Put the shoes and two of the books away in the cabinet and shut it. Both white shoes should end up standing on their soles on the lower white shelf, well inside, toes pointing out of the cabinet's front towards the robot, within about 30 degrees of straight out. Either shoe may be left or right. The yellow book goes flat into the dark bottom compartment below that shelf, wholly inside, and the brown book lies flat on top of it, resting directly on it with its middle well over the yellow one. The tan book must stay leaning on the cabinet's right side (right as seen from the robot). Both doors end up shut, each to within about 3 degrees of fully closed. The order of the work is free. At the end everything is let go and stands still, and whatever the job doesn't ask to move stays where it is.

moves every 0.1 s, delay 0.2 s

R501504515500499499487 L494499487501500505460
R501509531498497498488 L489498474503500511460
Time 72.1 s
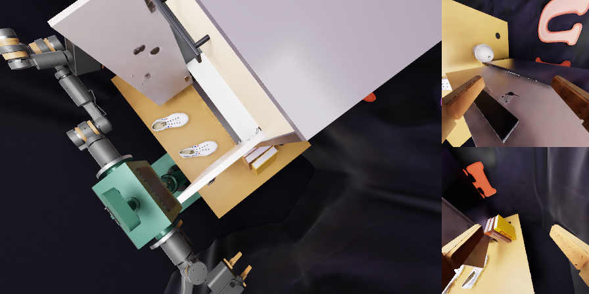C588 R524699144572535560551532420073e448702034 L398684348560563549549422539072e313692348

R501516543497494499494 L486495460505500516469
R503519551497492499500 L484495451505499520480
R504522551498489499500 L488496446506498523492
R504523549498486500500 L492497444506497524500
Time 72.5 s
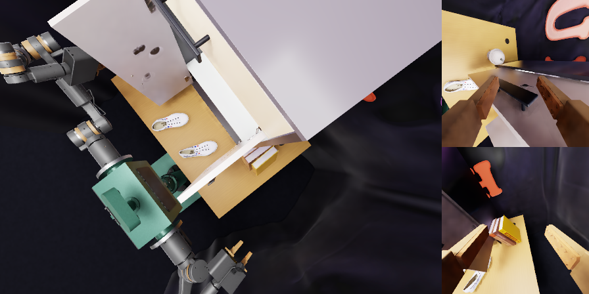C588 R525701159569532565557532424061e448688040 L393684335547572552564432536038e318680342

R504525546499484500500 L499500443506494525500
R504527544500482500500 L504503443506492526500
R503529538500482500500 L508506445505489524500
R501531536501481499500 L511509444505486523500
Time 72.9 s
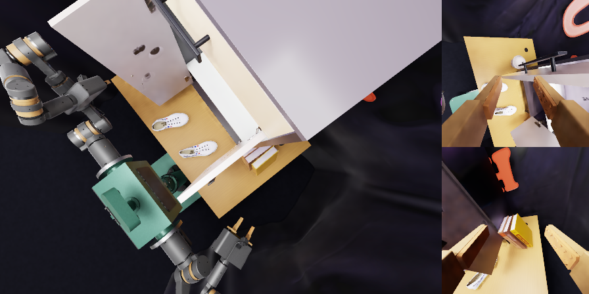C588 R527708180554529579573531439061e458663057 L390685311514579559583458537033e334656324

R499533531501483497500 L513514445505483522500
R498534526501485496500 L515517446505480521500
R497535520502488494500 L515522450505477520500
R496534517504491493500 L514526452506475519500
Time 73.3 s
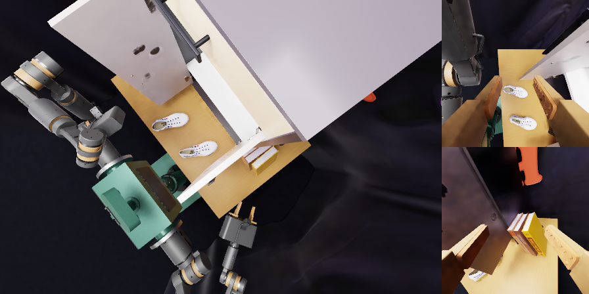C588 R528719195533524591588529461061e484649077 L394689287473574562583485554033e358643297

R495535513504494492500 L514531456506473516500
R494534510504495491500 L516536459506472513500
R493533506504498492500 L518542463504472508500
R494531504505500492500 L519546467504473504500
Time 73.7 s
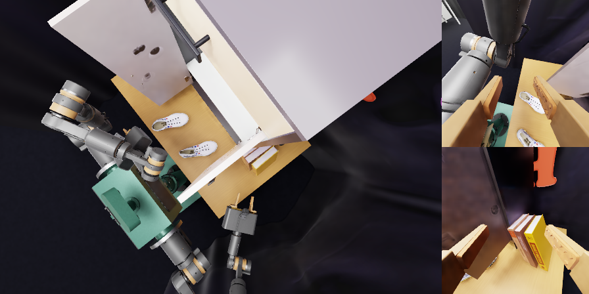C588 R528731202525513596595517473061e514652101 L399701266434558547558500582033e382646275

R493529503505503492500 L520548473503475500500
R493527502504505493500 L520550477503478497500
R493526502503508495500 L522551482502480494500
R494524503503511495500 L524552486502481492500
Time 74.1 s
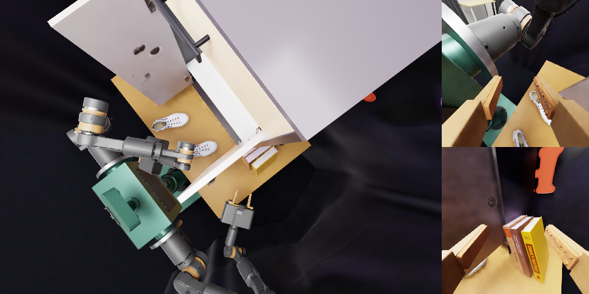C588 R527742203529500596596504471061e541675122 L408720253419555519522498597033e397655265

R495522507500515498500 L526552492502484490500
R496519510498518501500 L528552496502486489500
R499512513495519504500 L529551500501487488500
R501509515493519507500 L530551503501489488500
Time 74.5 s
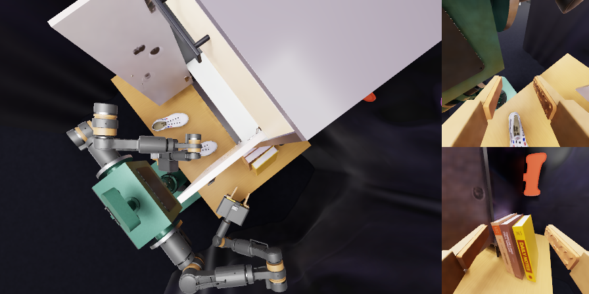C588 R527750204549495587587498451061e553706143 L419742247425566499495496600033e405661263

R506503516492516509500 L530550507502491488500
R510502517491513511500 L529548510502492488500
R523503521492512512500 L529549512501493488500
R530505527493509512500 L528548514501494488500
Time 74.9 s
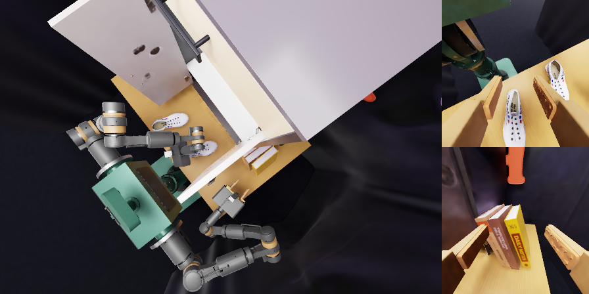C588 R529754211570510571571498430061e552720156 L432764249440580490479497598033e411665266

R521501515496506507500 L526551515502495489500
R505496504 L523552515502496490500
L516554512502498492500
L510555510502498494500
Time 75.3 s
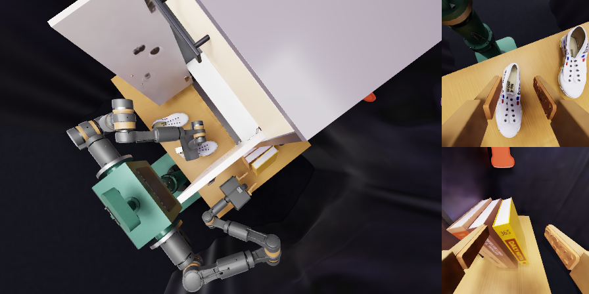C588 R538756218576525561563500422061e554715150 L445786255457589487470500595033e416672270

L503532505501499497500
L499509501
hold
hold
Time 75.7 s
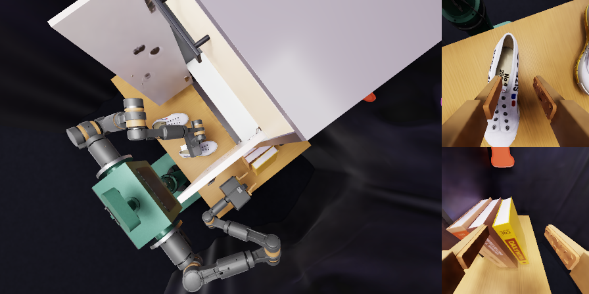C588 R538756218576525561563500422061e554715150 L448802258464593487467500594033e422679272

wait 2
R513502508 L497512499
R527504517500498500500 L495523498
R533504518 L493525497
R532505517 L494523497
R524508514 L495520498
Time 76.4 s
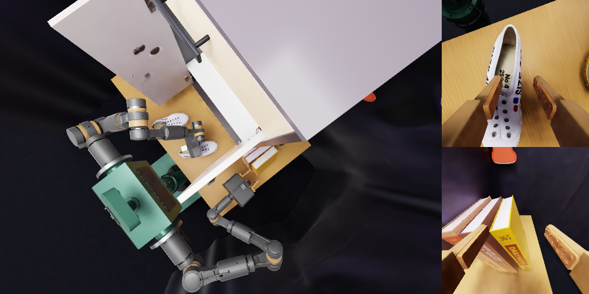C588 R544758223574526562565500424061e555712145 L448808257465593487468501595033e424682273

R516511509 L496517499
R509512502 L496515499
R507510496 L497515499
R511504488 L498509499
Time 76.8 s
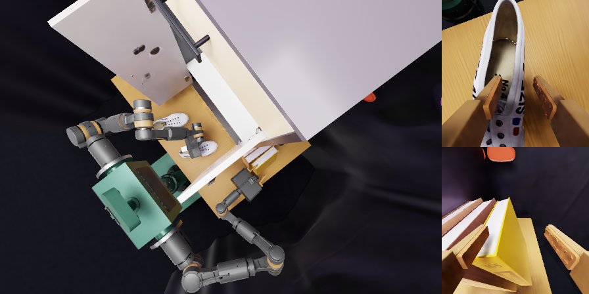C588 R553761228574525562564500424061e556710140 L446816257465593487467501595033e426686273

R516498481 L498503499
R519498477
R519499477
R517499481
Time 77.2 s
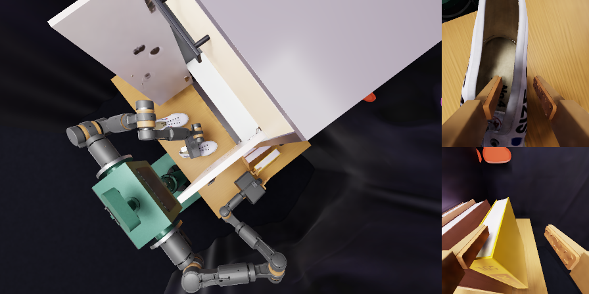C588 R558761223574524563565502424061e557708133 L445819256465593487467501595033e427689273

R514498484
R506491492
R499483500
R487489509
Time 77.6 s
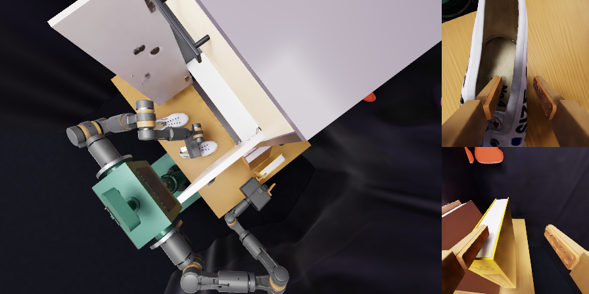C588 R564760216574525562564501423061e557704123 L445819256465593487467500595033e427689273

R478497515
R484501511
R495501504
hold
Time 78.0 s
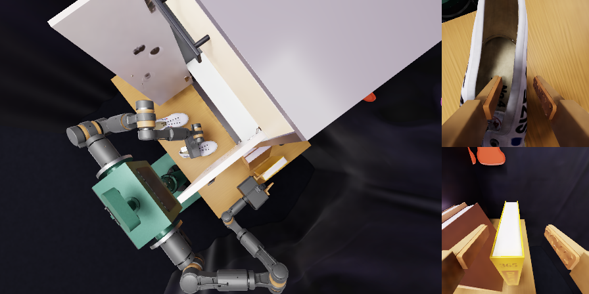C588 R559757219574525562564499423061e556702128 L445819256465593487467500595033e427689273

hold
hold
R503513502503499497500 L500500500500500500467
R506527504505499494500 L500500501500500500467
R507538504505500493500 L500500500500500500476
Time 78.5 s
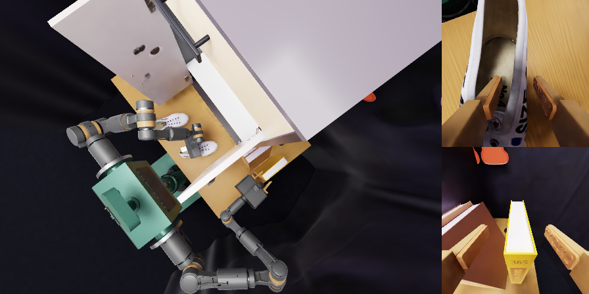C588 R559758220574524563565500424061e556704131 L445819256465593487467500595028e427689273

R506541505506500492500 L501500500500500500485
R504542504504500493500 L500500500500500500486
R502540503503500495500 L500500500500500500487
R501537502503500496500 L500500500500500500487
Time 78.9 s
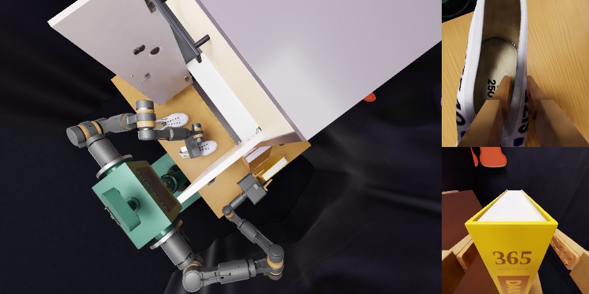C588 R563773221576510564564500423061e557718140 L445819257465593488468500595013e427689273

R500537501503500496500
R499538501503499497500
R499538501502499497500
R500520500
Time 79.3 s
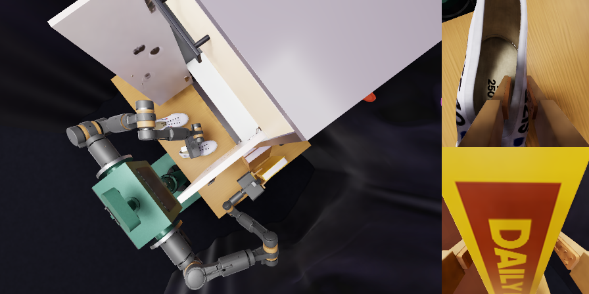C588 R563788222577502564564500423061e555732147 L445819257465593488468500595013e427689273

R499505500
hold
hold
hold
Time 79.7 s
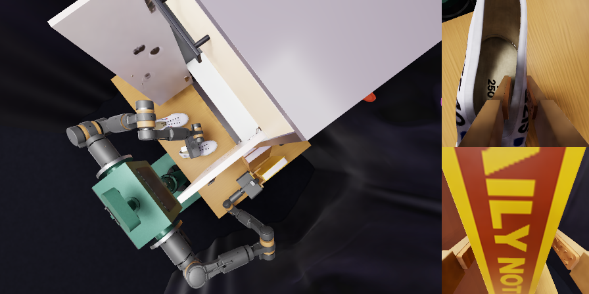C588 R563797222576500564564498424061e554740149 L445819257465593488468500595013e427688273

R500500500500500500460 L500485500
R500500500500500500460 L500470500
R500500500500500500460 L503459505500495500490
R500500500500500500460 L505453508501490500490
R500500500500500500462 L507450514502482500490
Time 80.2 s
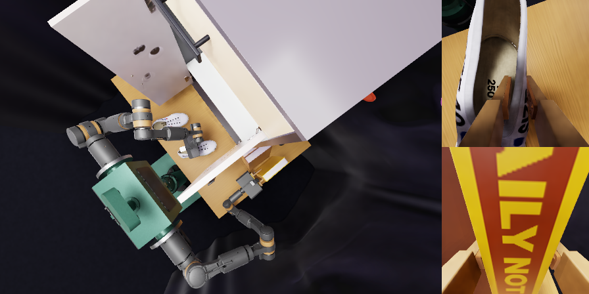C588 R563796222576500565565499424040e554740149 L445811257464592487467500594013e424683273

R500500500500500500462 L508449518503476501490
R497491493500500500462 L509451521503472501490
R494482486 L511455521503469500490
R486480477501497500490 L512458521503468500490
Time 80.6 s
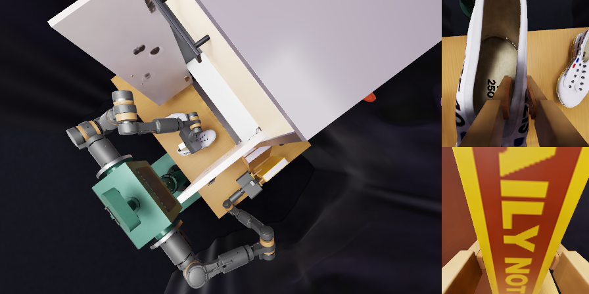C588 R562796221576500565565499424039e554739149 L447791263467592480441496580013e416670277

R480481469501494499490 L512460521503468500490
R471486462500491500490 L512463521502468500490
R464489458499489500490 L513465521501468499490
R459494458499488500490 L513466520501468499490
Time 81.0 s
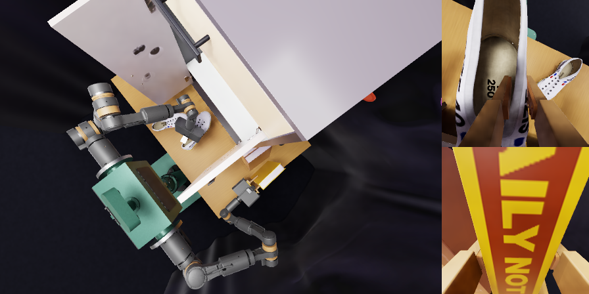C588 R554788211571499570570499429039e555735145 L452773271478593471410492543013e407661279

R456497461499486500490 L513467520501468500490
R451501467499483500490 L514469520501469499490
R448502472499482501490 L515469521502469499490
R444503478499480501490 L516470521502468499490
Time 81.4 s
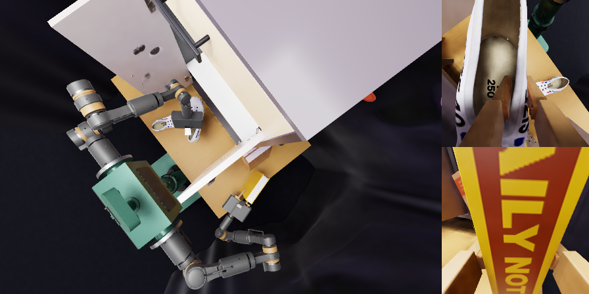C588 R536786194556499583583499444039e555738143 L457759280494594465400492495013e399654279

R442503483499479501490 L516472521501468498490
R440504489500478501490 L516472522501469498490
R439505494500477501490 L517473523501469498490
R439504500500478501490 L518474524501468497490
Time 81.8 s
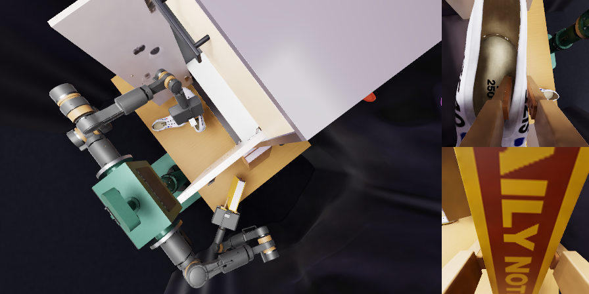C588 R512786185528501596596499472039e550749149 L464747289512594468414494449013e394650275

R439502503501480501490 L518475525502468496490
R441500510501482500490 L518476528502469495490
R443499517500483499490 L519477531501469495490
R449496528501487497490 L519479535501469494490
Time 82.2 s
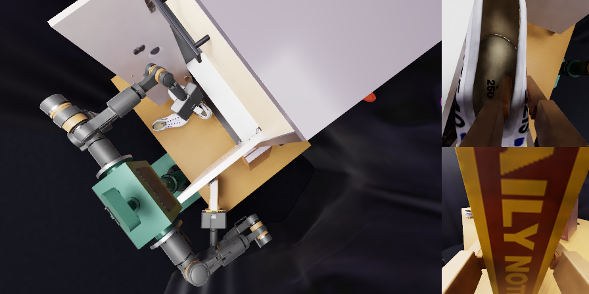C588 R486788185497500600600499503039e542758160 L471736299529593480449497414013e392649268

R455493536501490495490 L520479539502469493490
R462491544502493490490 L521480543502470492490
R468490548504495485490 L523482545502471492490
R473488552505497481490 L526483548503472490490
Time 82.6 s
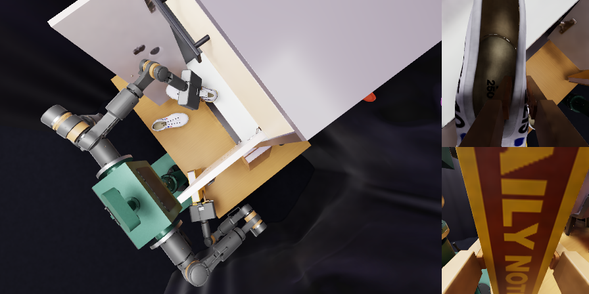C588 R465787198479502598597492521039e533755174 L480727315544590499494502400013e394651263

R477487554505498478490 L528486550503474490490
R481486554505499475490 L529492548501480491490
R484483556506499472490 L532497548501484491490
R487481555507500471490 L533506542500489494490
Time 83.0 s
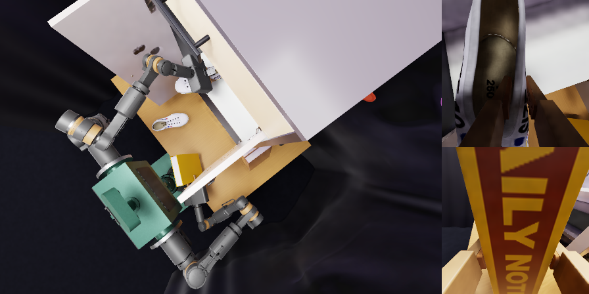C588 R455784220476504597589461523039e526740187 L491720336552582522535503406013e402656263

R491481552507501470490 L533512535500495497490
R493480550506502469490 L530516528
R495480547506503469490 L527519521
R495481545506504469490 L518520514
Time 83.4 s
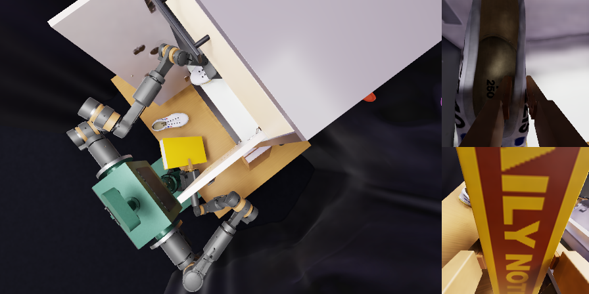C588 R450777244479506598563424518039e514718196 L506722353555578530548500412013e412664274

R496481544506505469490 L511521508
R495483543505506469490 L508519505
R496486542505508470490 L506520503
R498492544506510473490 L506521503
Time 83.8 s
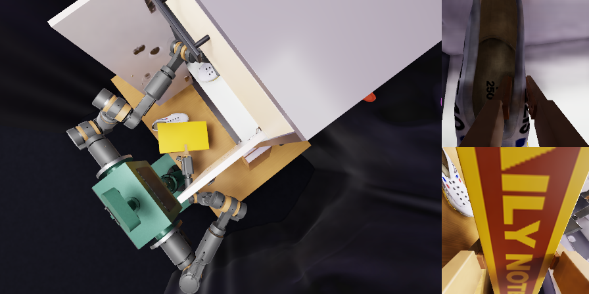C588 R449770263489506599521403509039e497701200 L512729359555578531548501412013e417671282

R499498545507512475490 L506521503e509512502
R506507540508516484490 L503512502e507509499
R511514537509519492490 L500505500
R518522529509522500490
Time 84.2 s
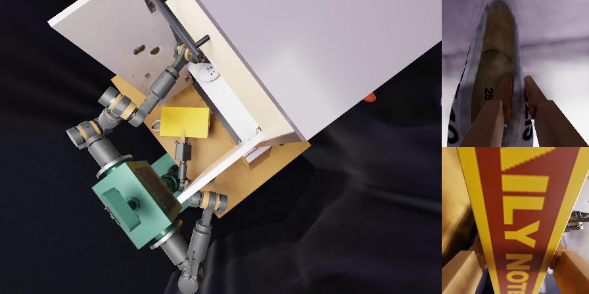C588 R451768282509498600483402500039e478700204 L515735361556577532548501413012e420674285

R524526524510524506490
R533525520508526509490e499564504
R541523517506528511490e501559500
R547520513502526511490
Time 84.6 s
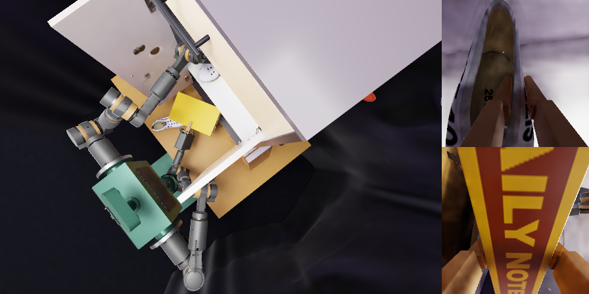C588 R461777294542486590482402493039e469722208 L515736361556577532548501412012e420675284

R543518510498522510490
R540514508498518508490
R534514506498514507490
R524512505498508504490
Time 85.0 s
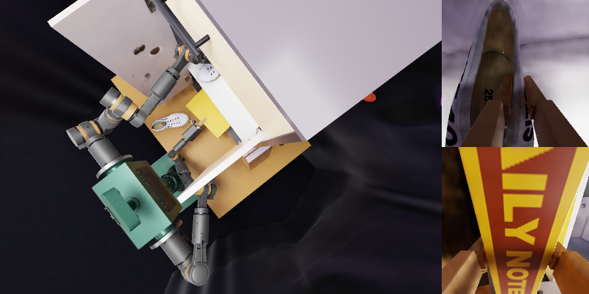C588 R480785300573493568494400496039e469740208 L515736361556577532548501412012e420675284

R515511504499504502490
R511512504
R510512503
R505507501
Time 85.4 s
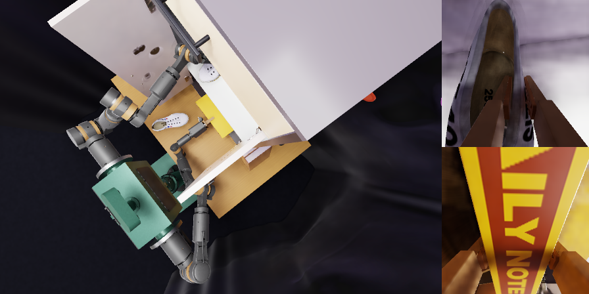C588 R489791302580500560500400499039e468746207 L515736361556577531548501412012e420675284

R501503500 Le503504498
R500500500 Le503504498
hold
hold
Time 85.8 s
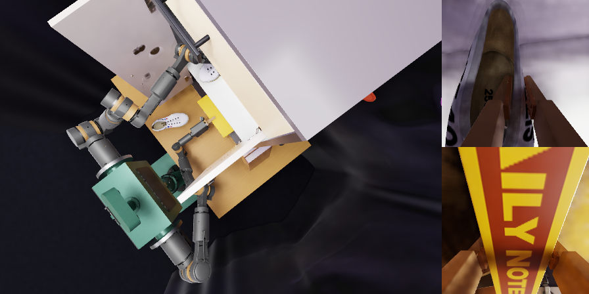C588 R490792303580499560499400500039e468749206 L515736361556577531548501412012e421675284

hold
R500500500501500500522 L500500500500499500521
R500500500501500500522 L500500500500499500521
R501500500499500500519 L500500500500500500515
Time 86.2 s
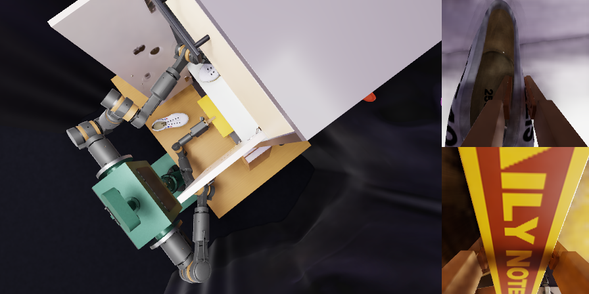C588 R490792303580498560499400499040e468749206 L515736361555577531549501413014e421675283

R500500500499500500507
hold
hold
hold
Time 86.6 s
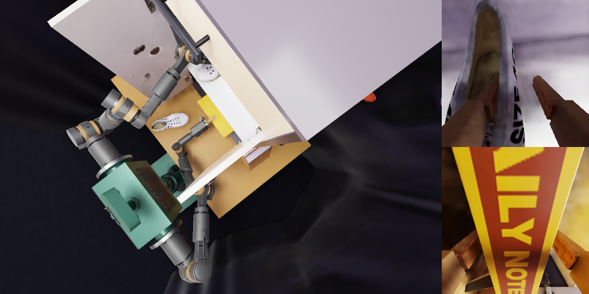C588 R490792303580498560499400498060e468749206 L515737361555577531549500413032e421675283

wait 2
R489501492 L496489496
R478501484 L491479493
R477501484 L488472492
R479499486 L487471491
R487488491 L493482495
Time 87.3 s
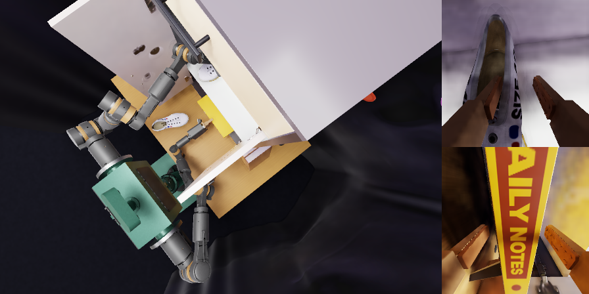C588 R486792299580498560498400499060e467748206 L512732359555577531549500413032e419673281

R494479496 L499494499
R503480503
R509485508
R516491511e511498501
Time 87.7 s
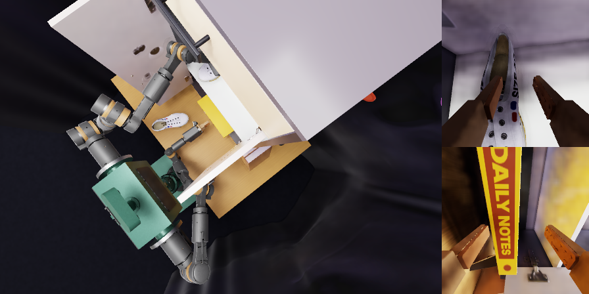C588 R481787295580498560499400499060e467743208 L510725357555577531549500413032e417669278

R519497514e511505500
R522501514
R521500514
R521500514
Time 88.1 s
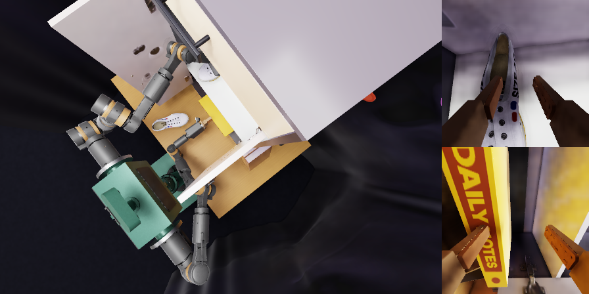C588 R486783301580498560499400498060e470741208 L510725357555577531549500413032e417669278

R521500514
R521499514
R521499514
R513500508
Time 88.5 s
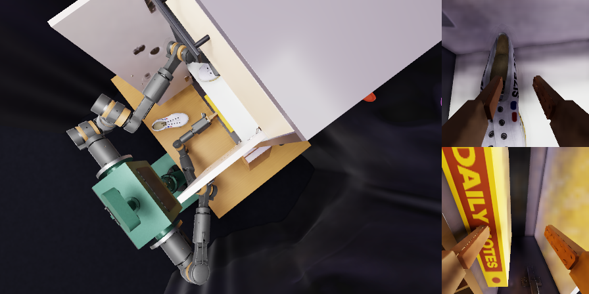C588 R495783307580498560500400498060e471743208 L510725357555577531549500413032e417669278

R504500501
R500500500
hold
hold
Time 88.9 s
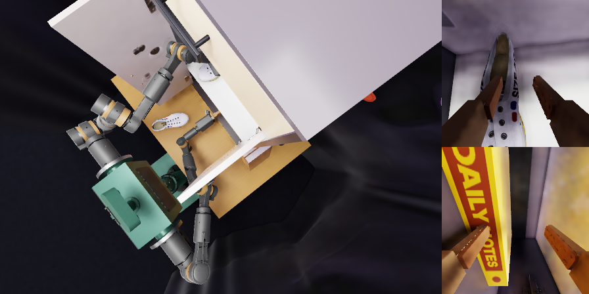C588 R499783310580498560500400498060e472744207 L510725357555577531549500413032e417669278

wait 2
R487499491500499499500
R475498483
R464490484501495495500 L497494486501505497500
R457482485502492492500 L495489473503510494500
R455474487502489490500 L491486463504513493500
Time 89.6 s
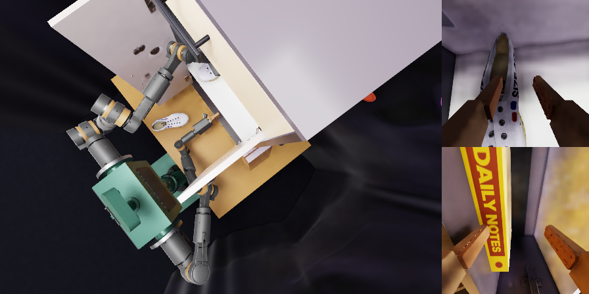C588 R493783305579496561497400498060e472742208 L510726356556577531548500412032e416668277

R455469489502486488500 L488489459505515493500
R457463488500484488500 L485496460505515494500
R461461488499484488500 L482502462506515496500
R473460486498483489500 L481509465507515498500e464476505
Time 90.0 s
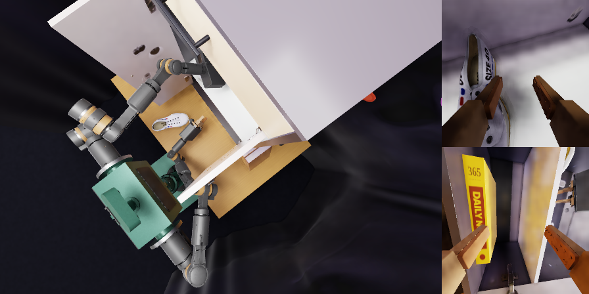C588 R474771299566483574482402494060e471731209 L506723340568570523529504404032e405658270

R482462484496482491500 L480513468508515499500e467479511
R489462479495481494500e523439488 L478516468508517501500
R494468474495482497500e525443483 L478518472510517503500
R496474463496482502500 L477521474511518503500
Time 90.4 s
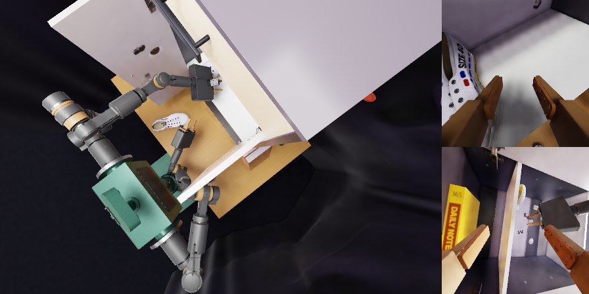C588 R461755293540479589470405491060e473708207 L497728326574566514505515401032e391649271

R497480456496481506500 L476524474512519504500
R500490450496482511500 L475526476513520505500
R503497445496484515500 L474527476514522505500e491496507
R504504444495487518500e525485484 L473529478514523505500e493497508
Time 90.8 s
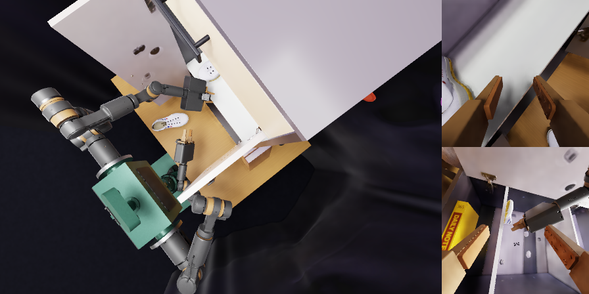C588 R458745276512486598478403489060e485688199 L487738315572569505476532408032e385645272

R505506444495489520500e521492487 L473531478514523505500
R504508444494490521500 L471532479515525505500
R506511445493492522500 L470532480515527506500
R508511445493495524500 L470532482514527507500
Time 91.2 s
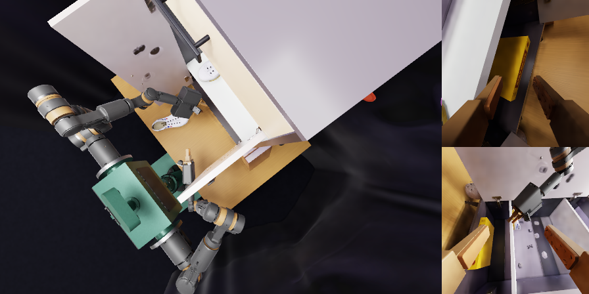C588 R458746252494494600508401494060e497684193 L475751305567574496443547432032e383645273

R509512445492497526500 L469532483513527507500
R514512451491501526500e525535501 L468531484512528507500
R519511457491504526500e523539500 L468529486512528508500
R524510468494507524500 L467528488511528509500
